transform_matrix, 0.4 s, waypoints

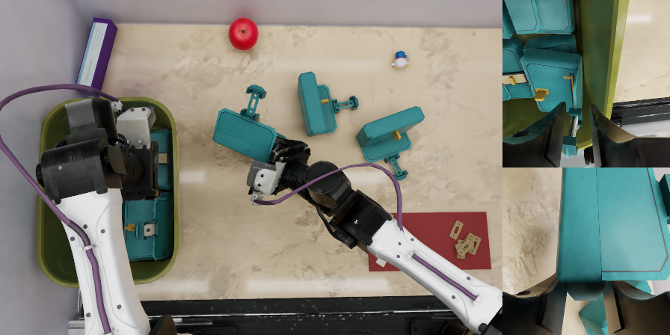R 434 128 146, 58 68 -45, 76 -25 60, 38. L 344 369 200, 9 -12 -99, 1 -99 12, 22. Camera 307 199 870, 12 -4 -99, -1 -100 4
right matrix: -0.293 0.763 0.577 0.434 0.688 -0.251 0.681 0.128 0.664 0.596 -0.451 0.146; gripper: 0.038
left matrix: 0.996 0.008 0.085 0.344 0.018 -0.993 -0.118 0.369 0.084 0.119 -0.989 0.200; gripper: 0.022

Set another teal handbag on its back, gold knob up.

right matrix: -0.654 0.550 0.519 0.429 0.624 0.005 0.781 0.142 0.427 0.835 -0.347 0.159; gripper: 0.000
